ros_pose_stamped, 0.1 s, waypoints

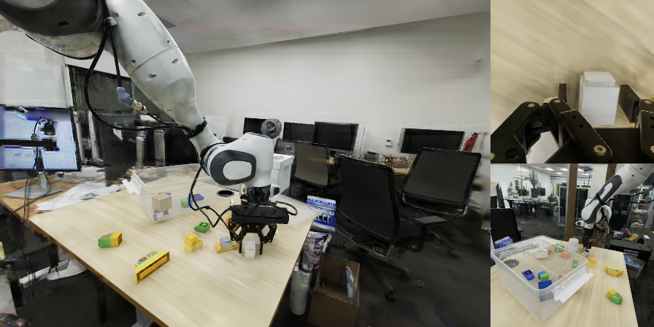R 577 -325 17, 1 0 -100, -60 80 -1, 57. Camera 139 -595 403, 79 56 -23, 59 -81 6
pose: {position: {x: 0.5766, y: -0.3253, z: 0.0166}, orientation: {x: -0.313, y: 0.950, z: -0.002, w: 0.002}}
gripper: {position: 0.0571}

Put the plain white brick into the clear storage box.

pose: {position: {x: 0.5767, y: -0.3252, z: 0.0142}, orientation: {x: -0.312, y: 0.950, z: -0.008, w: 0.009}}
gripper: {position: 0.0170}
